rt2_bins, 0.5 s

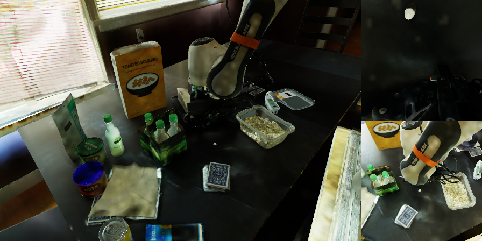R 541 -53 13, 1 0 -100, 75 66 0, 2. Camera 203 501 549, 49 -63 -60, -81 -58 -5

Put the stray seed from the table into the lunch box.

0 77 147 139 128 129 94 196
